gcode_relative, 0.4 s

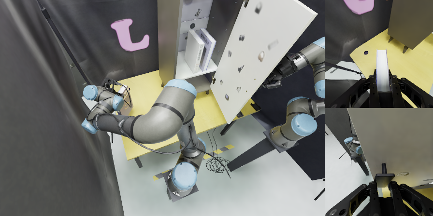R 258 -165 522, 13 69 -71, 98 -18 0, 31. L 631 553 321, 45 -44 -78, -69 -72 1, 34. Camera -84 528 1173, 50 -20 -84, -36 -93 0

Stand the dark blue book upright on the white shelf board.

T1 G91 G1 X0.0 Y0.0 Z0.0 A0.0 B0.0 C0.0 S0.3
T2 G91 G1 X-41.5 Y-67.7 Z51.6 A0.3 B0.0 C7.0 S0.3
